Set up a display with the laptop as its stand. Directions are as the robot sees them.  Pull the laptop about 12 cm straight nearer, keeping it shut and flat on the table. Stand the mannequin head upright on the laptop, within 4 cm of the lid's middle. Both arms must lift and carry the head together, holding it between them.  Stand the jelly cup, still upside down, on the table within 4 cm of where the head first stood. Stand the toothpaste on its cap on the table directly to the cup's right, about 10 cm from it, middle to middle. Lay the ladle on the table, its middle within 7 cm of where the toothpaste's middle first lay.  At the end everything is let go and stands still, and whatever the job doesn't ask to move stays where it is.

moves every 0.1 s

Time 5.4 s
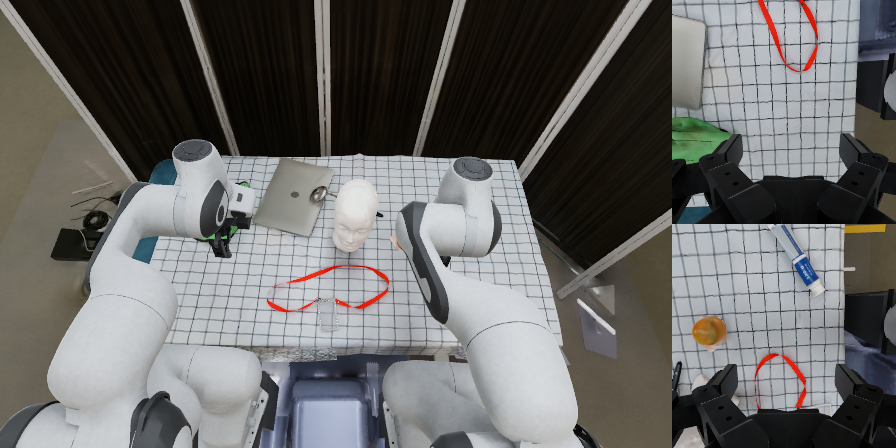C560 R566722358501600498492498400085e558634241 L439720365498600497494497400085e434634249

R500508508500500501460 L502506512501505500500
R500517516500501502460 L505511524502510500500
R500525524500501503460 L507518535503515499500
R500531528499502504469 L509524542502518500500
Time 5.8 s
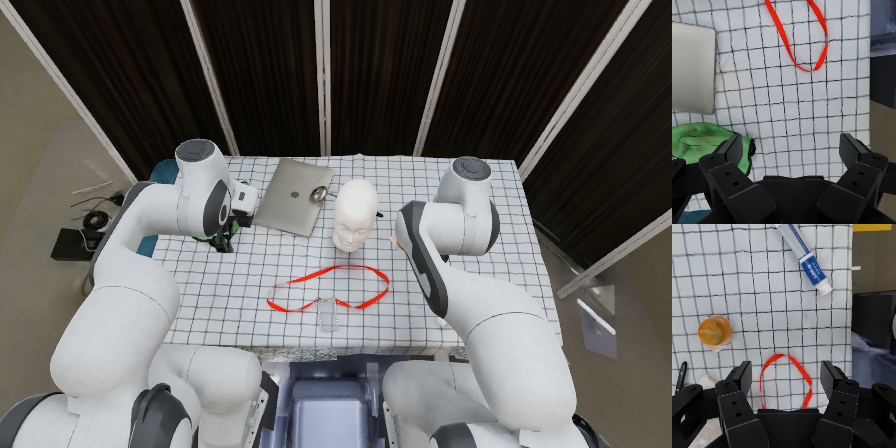C560 R566724361501600500492500400056e558633244 L440722371499600502486501401085e434633253

R499533528498502504479 L509525544502518500500
R499534530498502505489 L508526547501519500500
R498533533498502506500 L507526548502520500500
R498532534499502506500 L506525547502520500500
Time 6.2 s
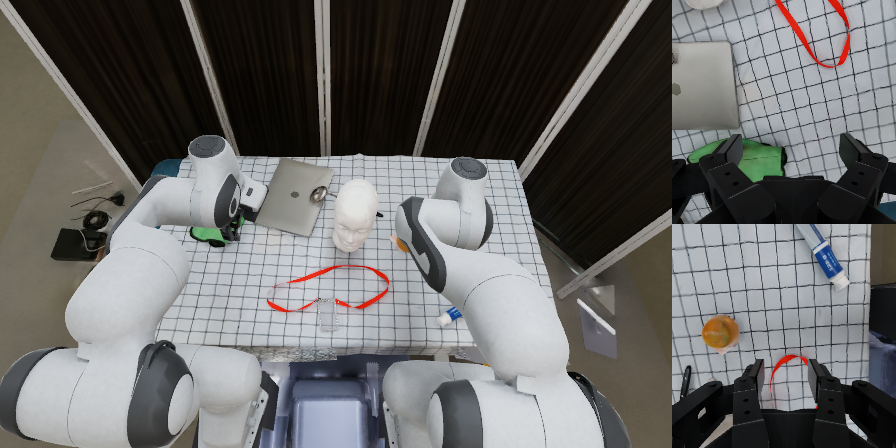C560 R566733368498600500489499401039e559629256 L443728383500600506469506405085e433629266

R497532535499502507500 L506525548502520500500
R496533536499502507500 L506525549502520500500
R495532536499501508500 L506525548502519500500
R495532537499502509500 L507525549502519500500
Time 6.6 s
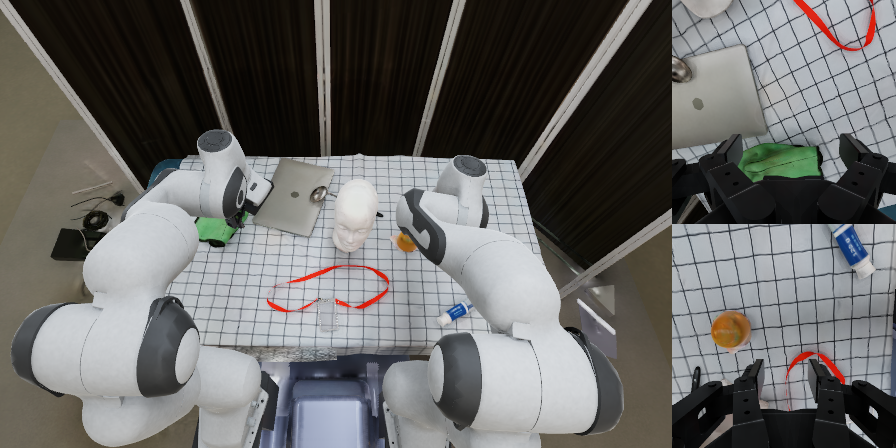C560 R566740376493600500486499401039e560627268 L445733394502600510454509412085e434627278

R494533538499502510500 L508526549502520500500
R494532537499503510500 L509526548502519500500
R494532538499503511500 L510527549502519499500
R493531538499504512500 L511527549503519499500
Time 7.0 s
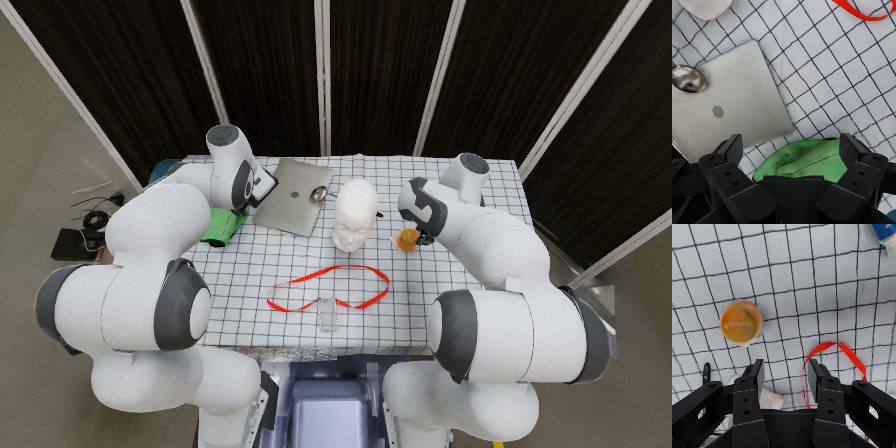C560 R564749386481598500482497402039e562627284 L447740408503599513437512424085e435627293

R493530538500504512500 L510527549503519498500
R493529538500504512500 L510527549503519499500
R493529537500504513500 L510528550503519499500
R493527536500504513500 L510527549503519499500
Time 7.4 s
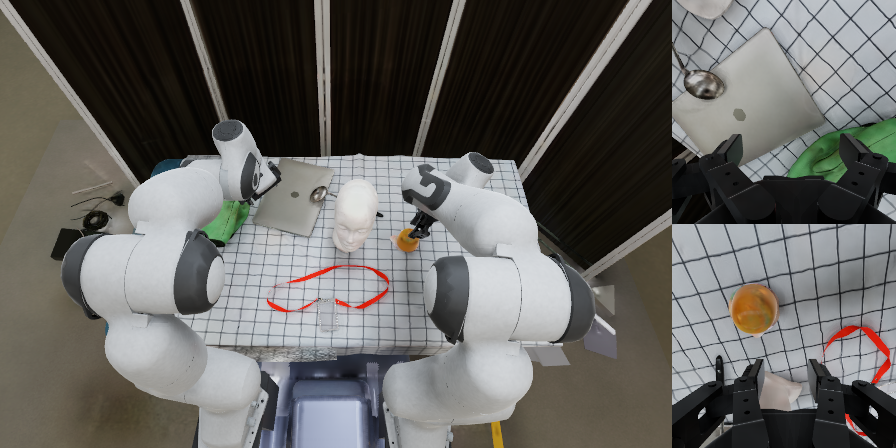C560 R562755394471596502478495403039e563629295 L450745419506598516426516435085e437630305

R492527536500505513500 L510528550503519499500
R492526535500505513500 L510528551503519499500
R492525533500505513500 L511528550503519499500
R491525533500504513500 L511528551504519499500
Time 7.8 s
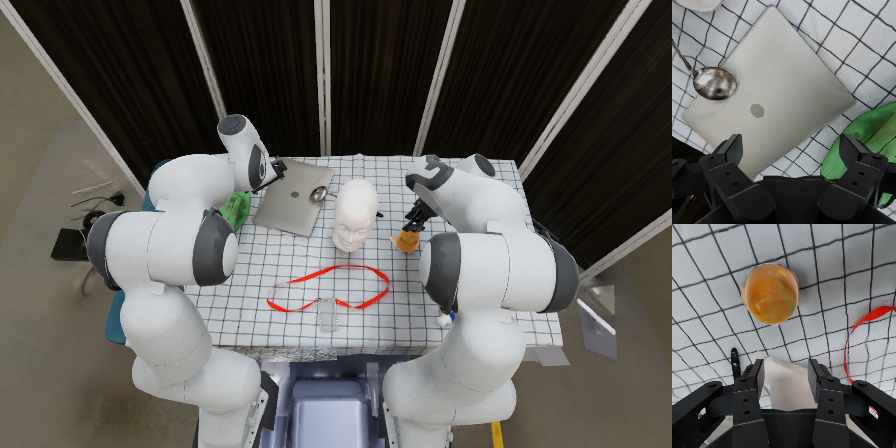C560 R559762404459591506471493405039e563634308 L453752433510598518414518452085e440635318

R490525534500504514500 L511529552504519499500
R488524534499504514500 L510528551504519499500
R484524536499503513500 L510529552504519498500
R481524537500502512500 L510529553504519498500
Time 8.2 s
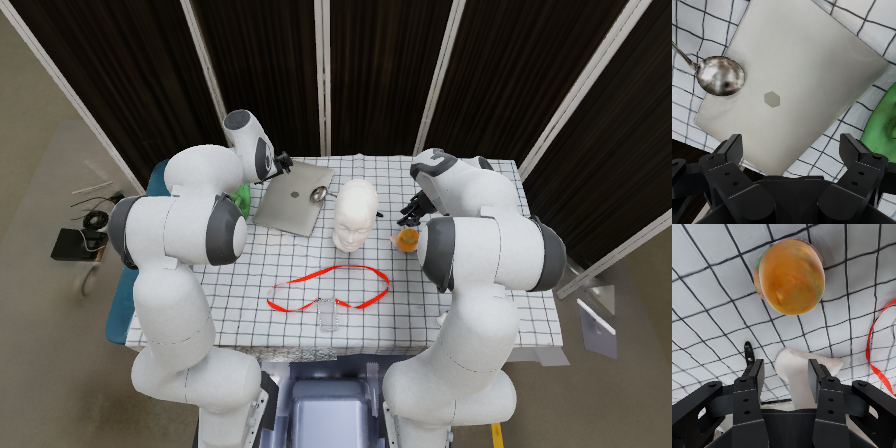C560 R556767413449586508467489406039e564639318 L456758445514597520407520470085e440642330

R479523536500502511500 L510529552504519498500
R476523535500501509500 L510529552504519498500
R475523534500501508500 L511529553504519498500
R475522532500500507500 L511528551504519497500
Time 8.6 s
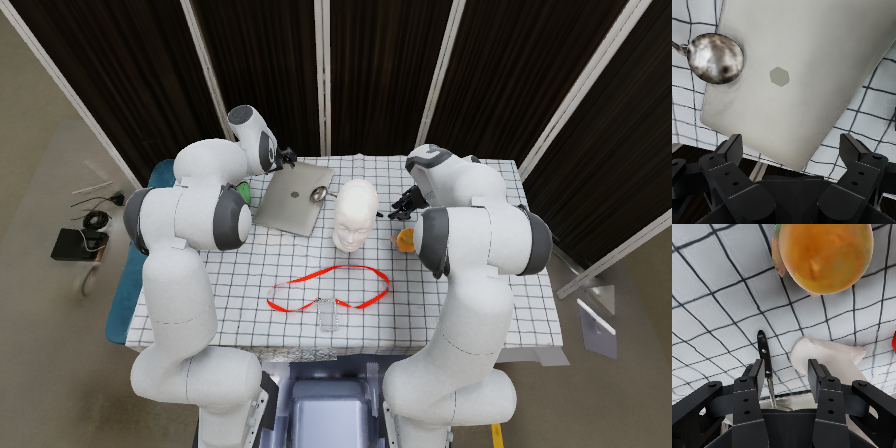C560 R550773422444582510465487407039e565645326 L458764458518596522403521488085e439651341

R477521528500500506500 L511527548503518497500
R481519524500500505500 L510525543502516497500
R484517520500500504500 L509522537501514497500
R486515516 L508518531501512498500
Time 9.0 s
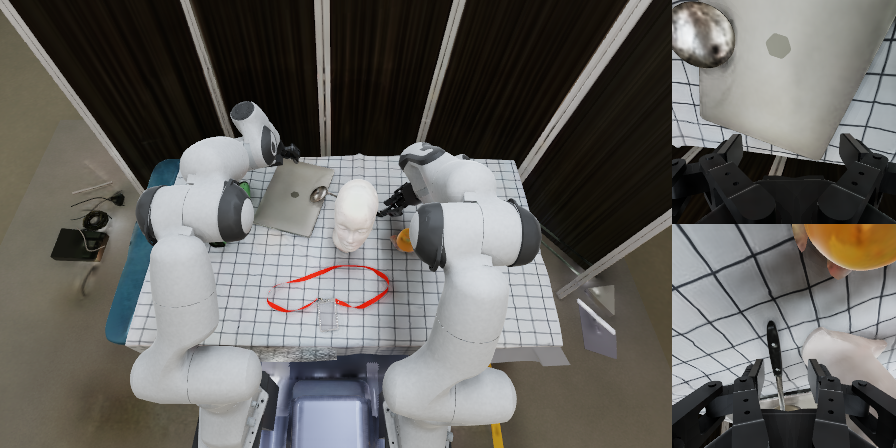C560 R545777427441580510466486407039e564650332 L460769469522595523402522503085e438660349

R488513514 L506516526500510498500
R491510511 L505512519500508498500
R492510509 L504511516500507498500
R492510508 L503510513499506499500
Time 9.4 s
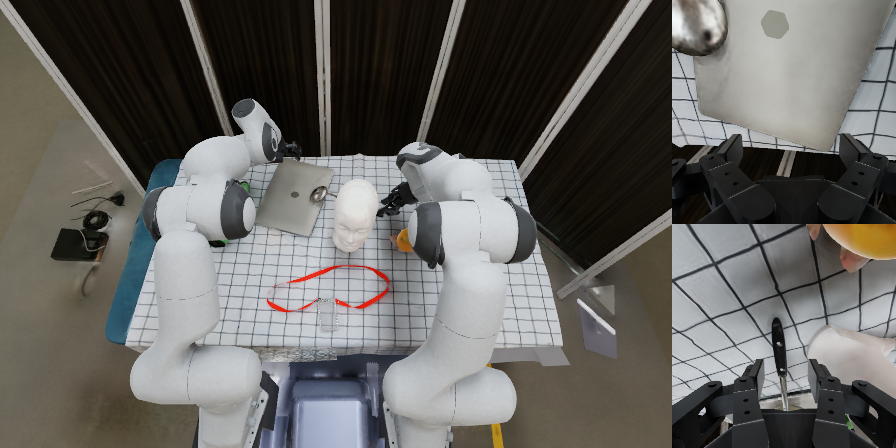C560 R543779429440580510466486407039e564652334 L462771474524594523403523509085e437665353

R491511507 L503510512499506499500
R490512506 L503511512499506499500
R490513506 L503511512499506499500
R491512506 L502511511499506499500e489520511
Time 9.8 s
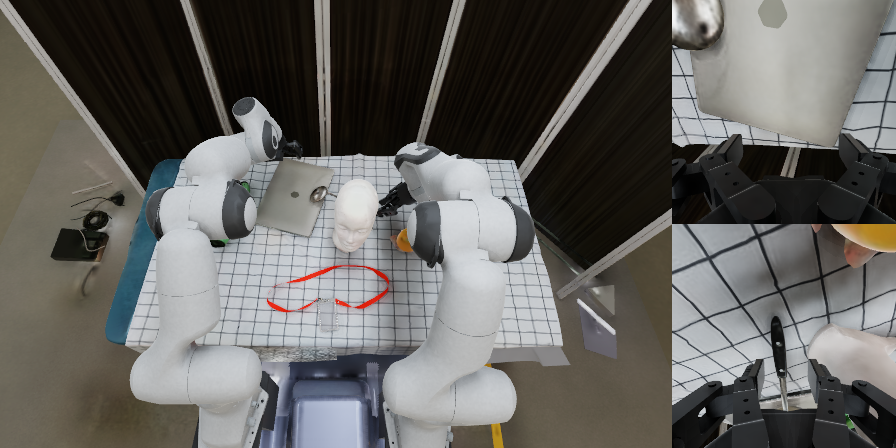C560 R541780430440579509467485407039e564653335 L462772477525594522403523512085e437668354

R493511506 L501510508499505500500e489517509
R495509506 L500509505499504499500
R496507506 L499507503
R497506506 L500506502
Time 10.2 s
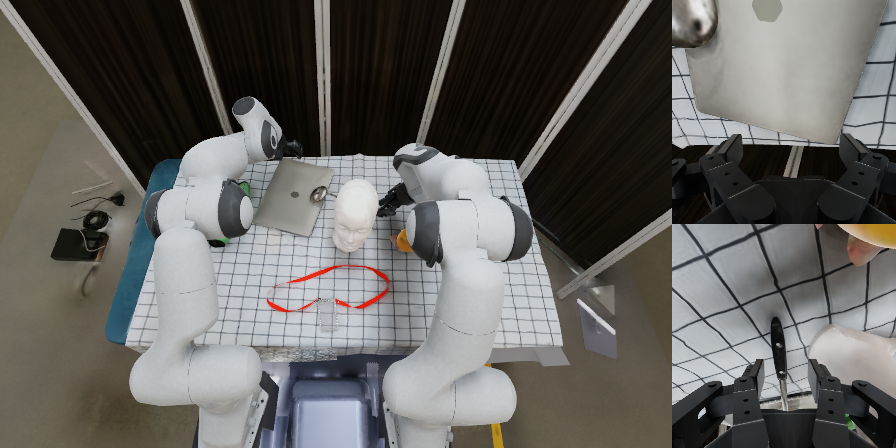C560 R541781430440579509467485407039e564654336 L462773478526594522404523515085e435671356

R497506505 L501506501
R497506504 L501506501
R498505503 L501506501
R499503502 L500505501
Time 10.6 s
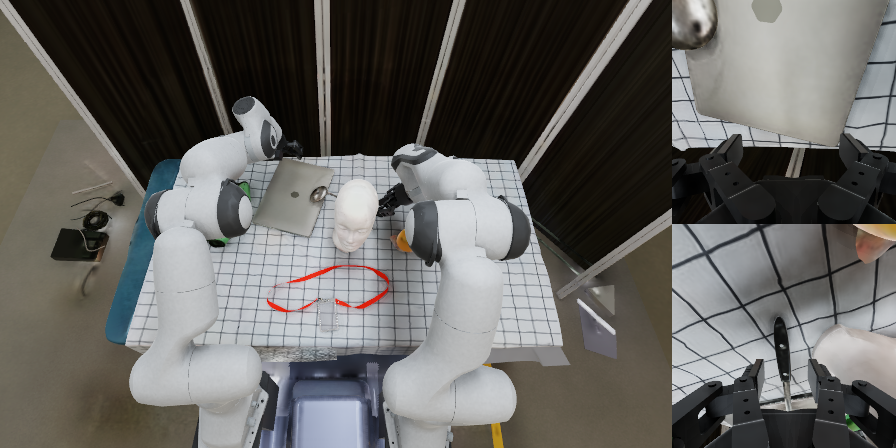C560 R540783431440579510466485407039e564655337 L463774478527594521404524516085e434672356

L499503501
hold
hold
L501498500
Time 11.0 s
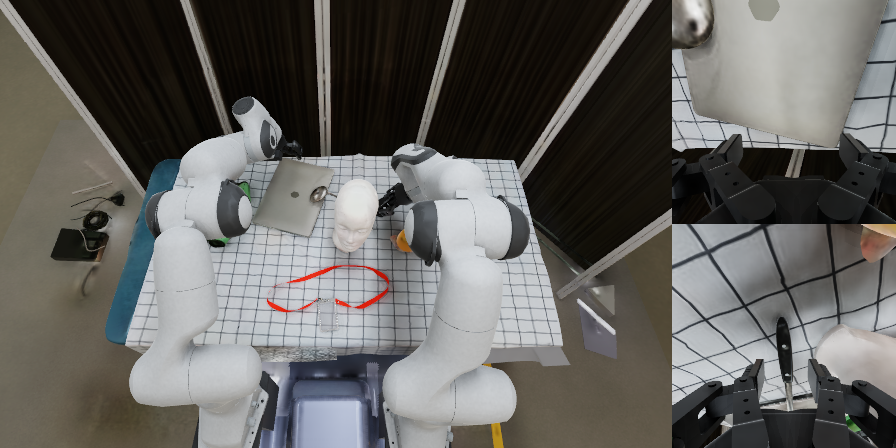C560 R540783432440579510466486407039e563655337 L462775479527594521404524516085e434673357

L501498499
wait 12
R496505499
R492509500500498500500
R490513500
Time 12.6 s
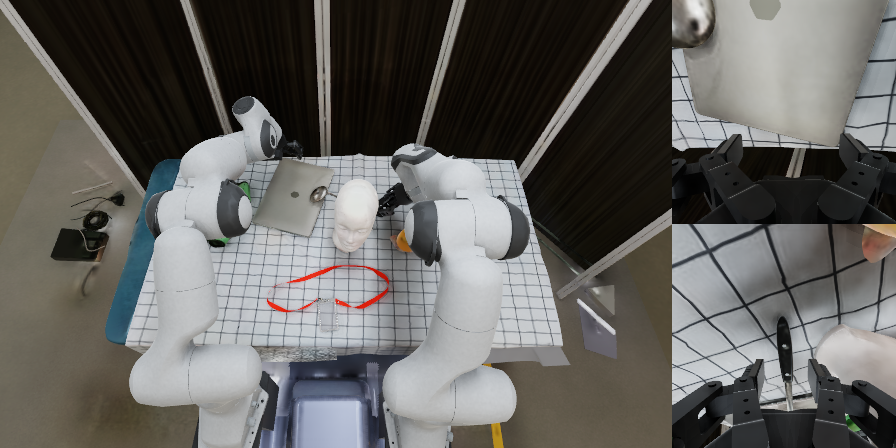C560 R540783431440579510466486407039e563656337 L463775479527594521404524516085e434673357

R489514501
R489515502499498500500
R490515504
R490515506500498499500
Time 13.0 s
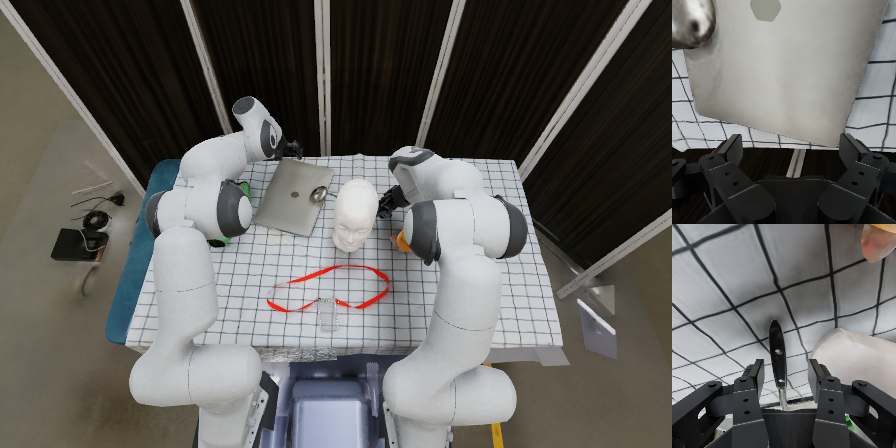C560 R538786430439579508468485406039e563657338 L463775479527594521404524516085e434673357

R490514508
R489515509501498499500
R490513508
R492511508
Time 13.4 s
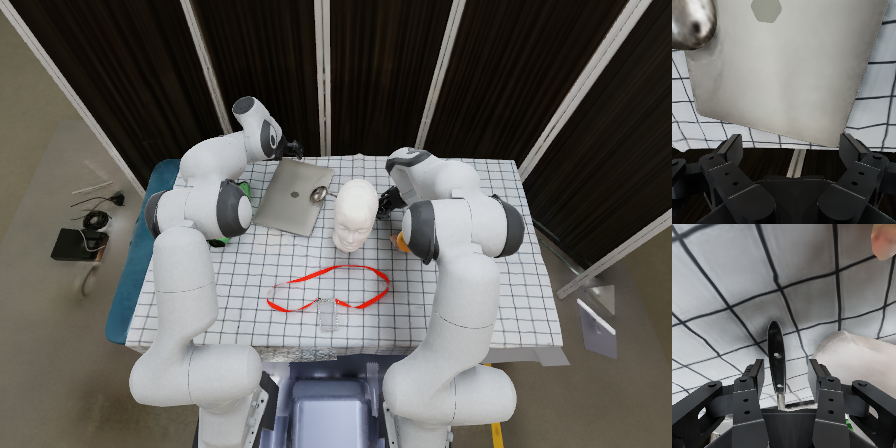C560 R536788430439579507470485406039e563658339 L463775478527594520404524516085e434672356

R495509508
R496507508
R496507508
R496507507
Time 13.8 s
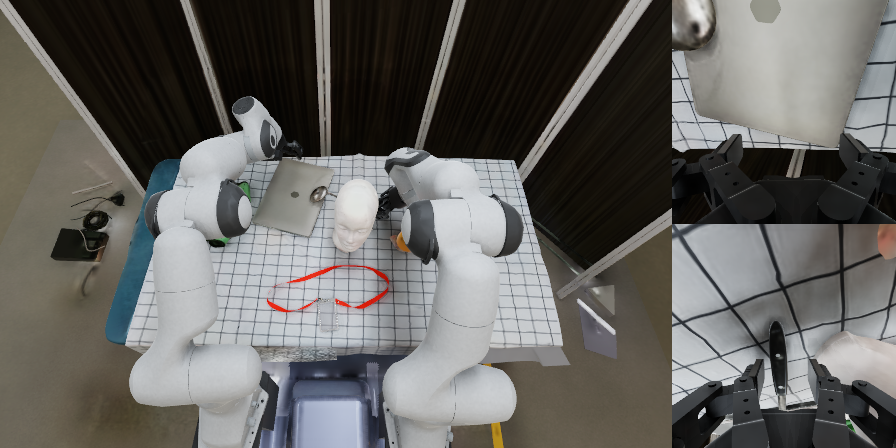C560 R535788431439579508470486406039e563659340 L463775478527594520404524516085e434672356

R496506506
R497505504
R498503503
hold
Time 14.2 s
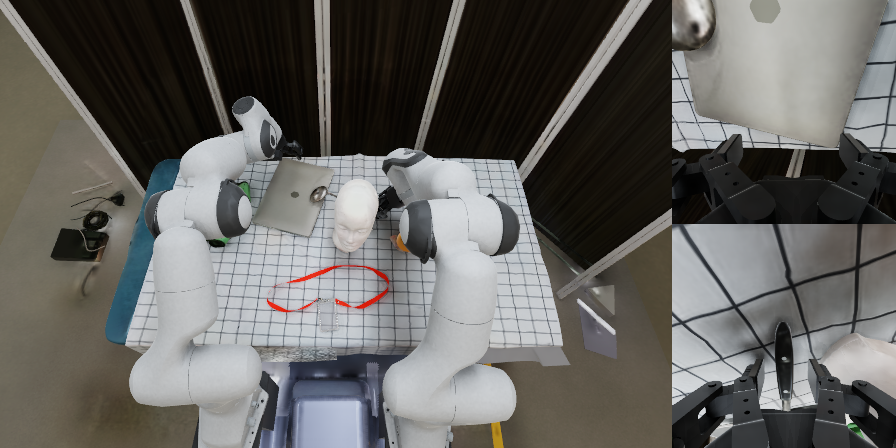C560 R534790432440579508470486406039e562660341 L462775478527594520404524516085e434672356

hold
R501498499
R501498499
R501498498
R501498498
R501498498
R501498498
R501498498
R501498498
R501498498
R501498498
R501498498
R501498498
R501498498
R500499498
R500499498
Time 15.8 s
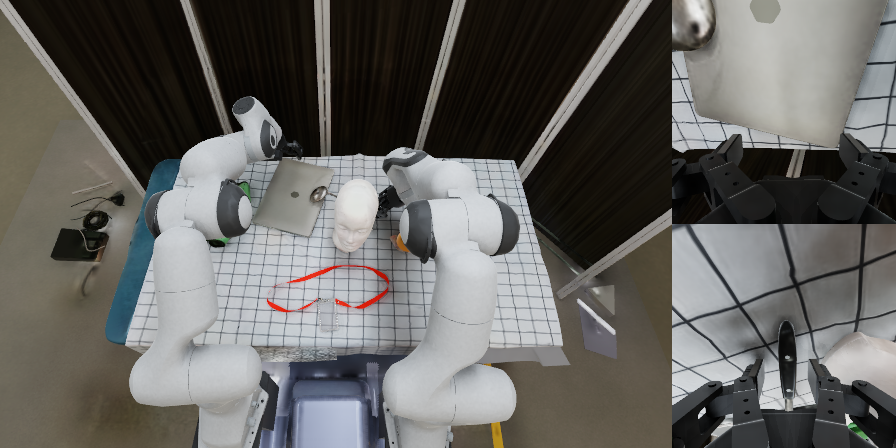C560 R535790433440579508470486406039e562661341 L463775478527594520404524516085e434672356

R500500497
R500500497499499500460
R500500498499499500460
R500500499499499500465
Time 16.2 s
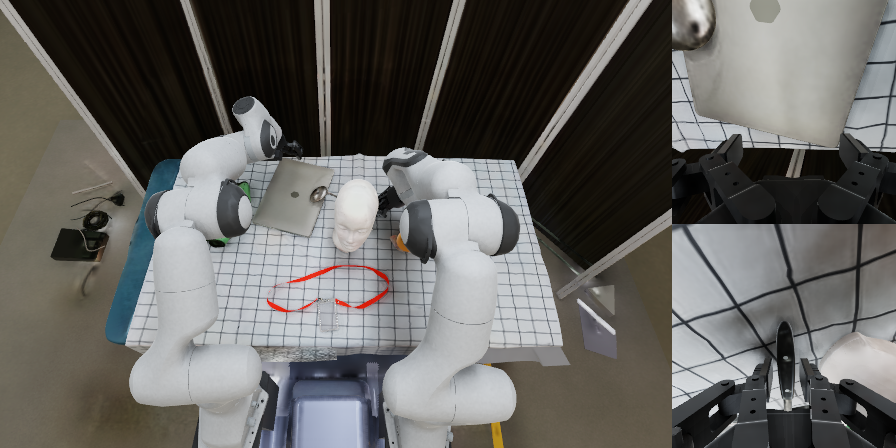C560 R535790433440579508469486406020e562660341 L462775478527594521404524516085e434672356

R500500499500499500475
R500500499500499500484
R500500499500499500485
R500500499500499500485
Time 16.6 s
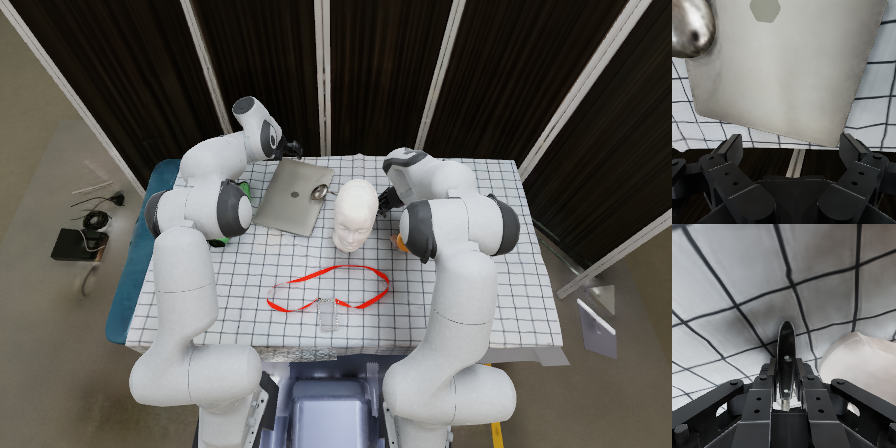C560 R535790432440579508469486406015e562660341 L463775479527594521404524516085e434672356

hold
hold
hold
R502488503 L504504507502501503500
R504477507 L508507514504502505500
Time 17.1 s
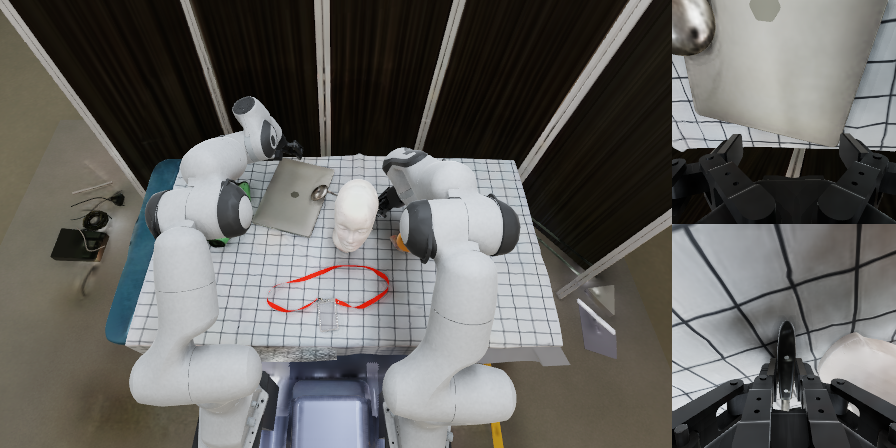C560 R535789432440580507470486406015e562660341 L463775479526594521404523516085e435673357

R514468512 L511510520505503507500
R524462516 L512513524505504507500
R524467516 L509513523504503507500
R532474517 L506514524504502506500
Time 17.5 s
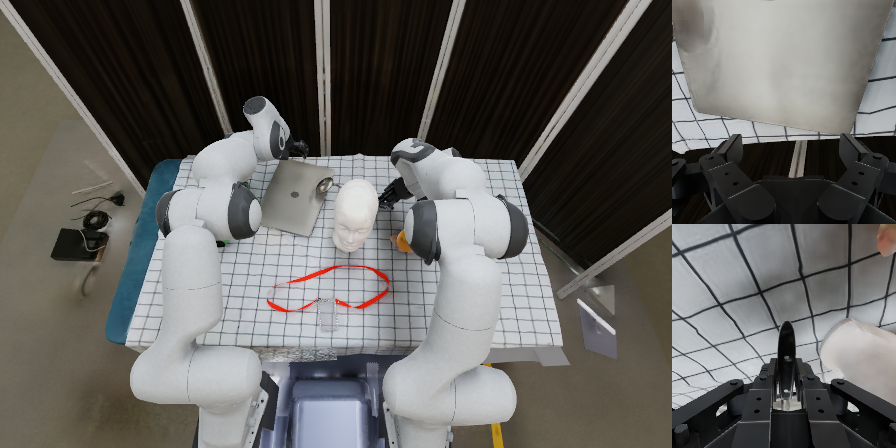C560 R540781435440580507471487405015e564657338 L467775482523594524404518521085e438675358

R536481516 L504514524504501506500
R541486517 L504514525505501506500
R530491514 L502512520504500505500
R531490513 L503512520504500505500
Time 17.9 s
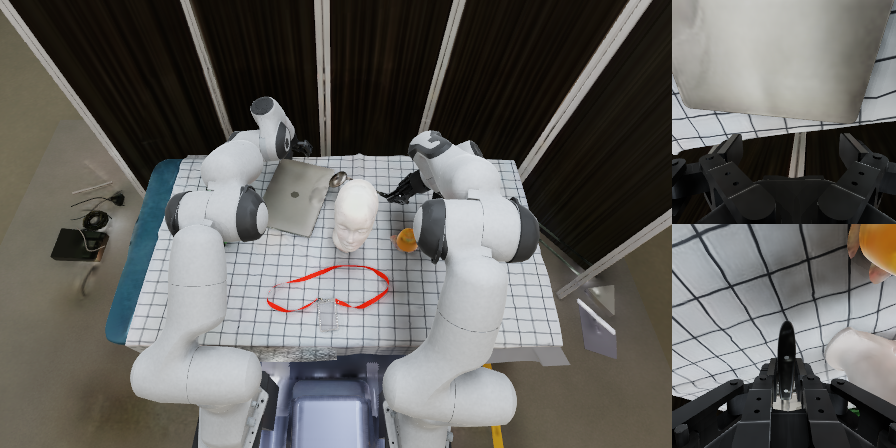C560 R552775437440580508470486406015e568656337 L469778487519594527404513525085e441680360

R532489511499499501490 L504512521504500506500
R537487510 L504513523504500507500
R529489511 L503511519503500505500
R532488509 L504513519503500505500
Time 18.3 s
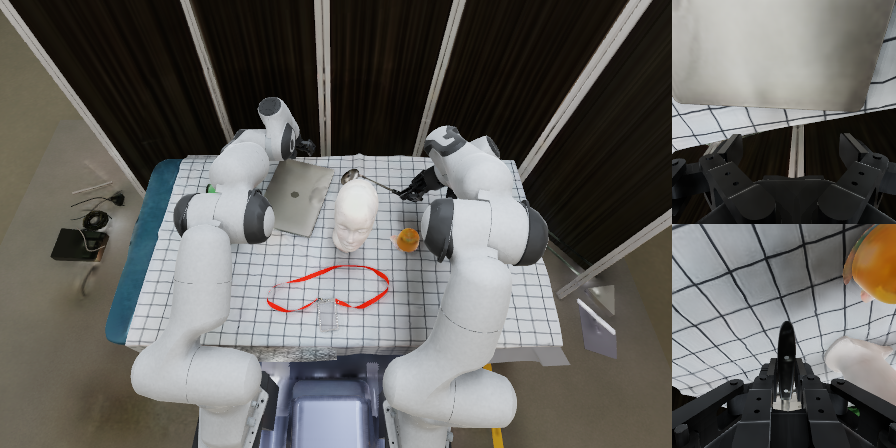C560 R561772437440580506471486405015e571656337 L471779490516594530404508527085e444684361

R533487507500498501490 L502514519503500505500
R538485505 L502515520503500506500
R529488506 L501513517503499505500
R532488504502497501490 L500514514502499504500
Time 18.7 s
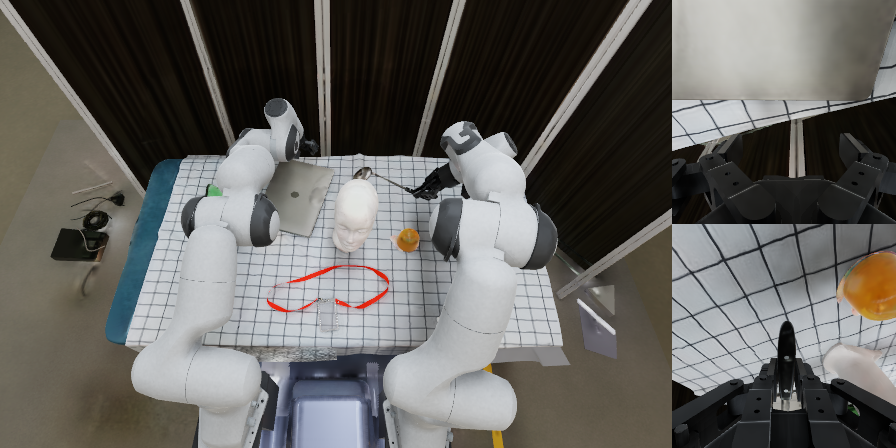C560 R573768436440580505471484406015e575656336 L473781494513594532404504529085e446690362

R533487501502496500490 L499516512502499503500
R538486498502495500490 L497517511502499503500
R529488501502496501490 L496515510501498503500
R530489495502494501490 L496515509501498503500
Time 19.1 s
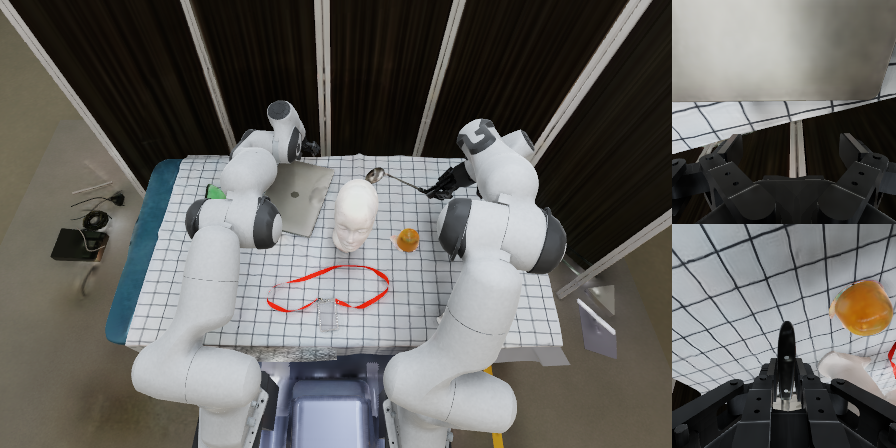C560 R582765434440580504472484405015e578656335 L474784495513594533405502530085e447693362

R530491488502491500490 L496514507501498502500
R534491482502489500490 L496515506501498502500
R533494476502487500490 L495516505
R532496471503486500490 L495516505501498502500
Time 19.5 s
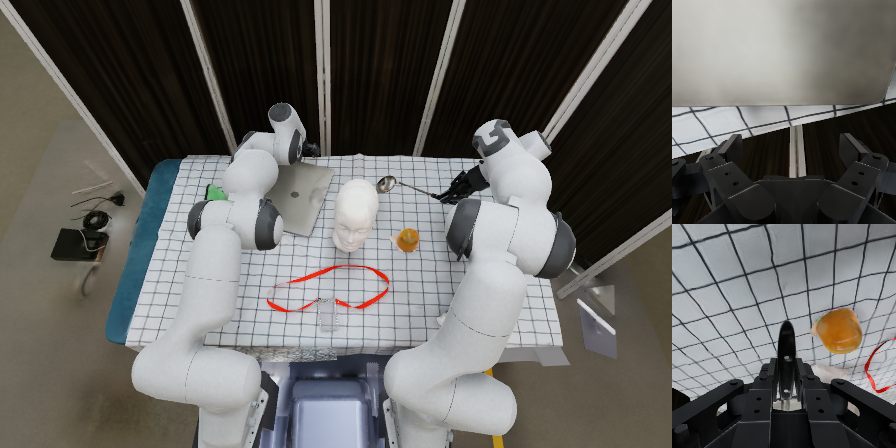C560 R592763428440580499480484403015e582655333 L474786495512594533405502530085e447695363

R529498467503485500490 L495516505501498502500
R518499478503489501490 L495513505
R512502473502488501490 L495512505
R509504468502486500490 L495512505
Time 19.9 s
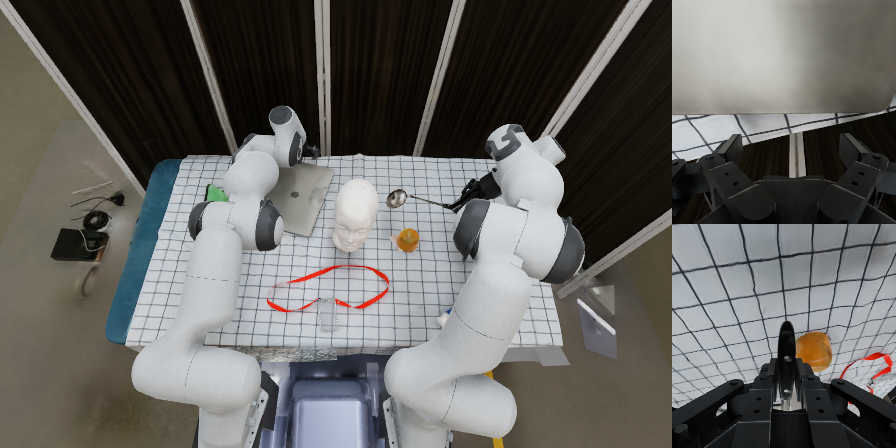C560 R601763417441580492492484402015e585655331 L474789495512594533405502530085e447697363

R510506460502484500490 L495513505
R506504470502488500490 L495512505
R506504468503487501490 L495513505
R506505464503486501490 L495513505
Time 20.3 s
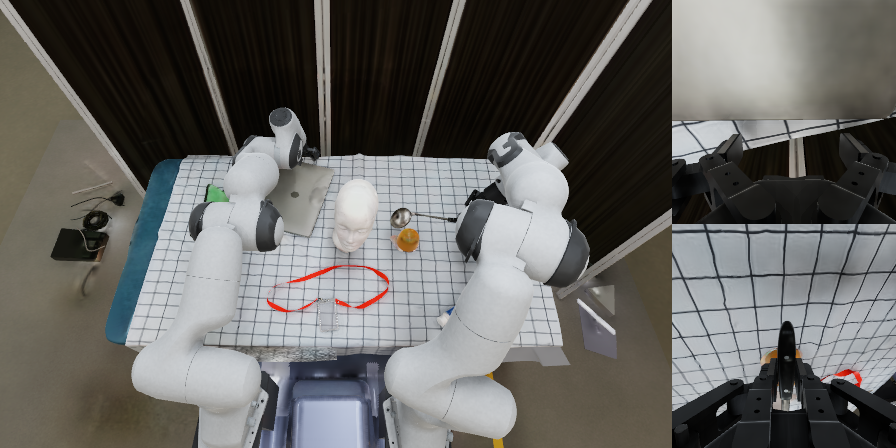C560 R604766407443581485504484401015e585653329 L474791494512594533405502530085e447698363

R507507458503484500490 L495514505
R505505468503488501490 L495512505
R505505467503487501490 L496510505
R506506465503486500490 L496507505
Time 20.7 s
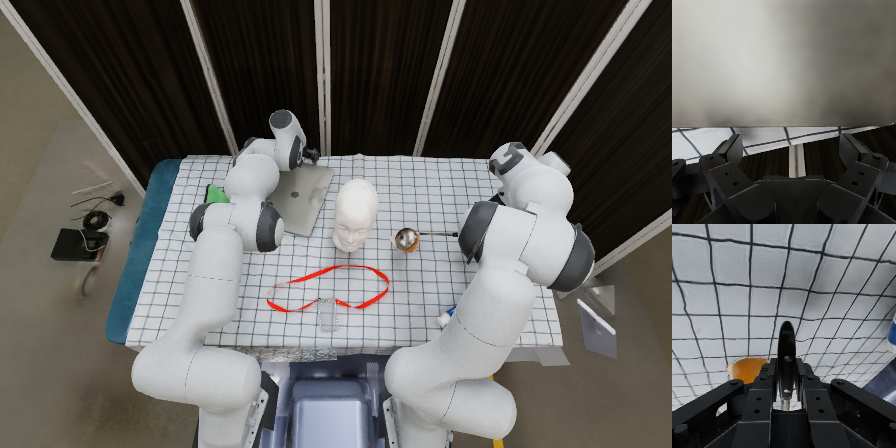C560 R606768397445581478515484402015e585651327 L474793494512594533405502530085e447698363

R508508459503484500490 L496506506
R505506470503488500490 L496506506
R506507469504488500490 L495506505
R507509467504487499490 L496506504
